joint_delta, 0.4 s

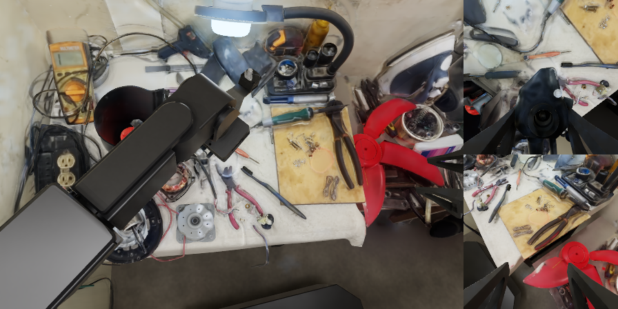R joints -47 80 42 -122 -88 8 48, 489 -260 159, 53 56 -64, 73 -69 0, 65. L joints 105 -30 -101 83 102 -2 -76, 637 109 168, 14 -15 -98, -80 -60 -2, 54. Torso joints 200. Base. Camera 396 175 716, 34 -14 -93, -22 -97 7

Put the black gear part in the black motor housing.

R500500500500500500500501 L527500460436524486466490 B500500500
